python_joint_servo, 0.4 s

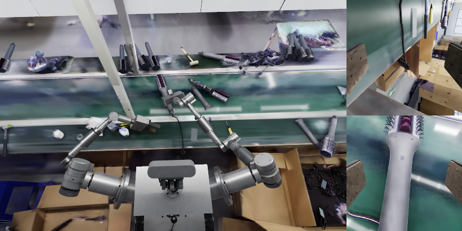R joints 147 -108 -96 -61 3 60 18, 674 12 101, 70 27 -66, 37 -93 1, 78. L joints 64 80 -65 -94 -92 61 -27, 391 105 110, -11 -88 -46, -5 -46 89, 73. Camera -130 -6 1287, 46 -1 -89, -3 -100 -1
right.servo_j([2.569, -1.881, -1.683, -1.070, 0.060, 1.045, 0.307])
right.gripper.move(0.078)
left.servo_j([1.113, 1.398, -1.136, -1.639, -1.614, 1.065, -0.466])
left.gripper.move(0.073)

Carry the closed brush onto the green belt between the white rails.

finish()
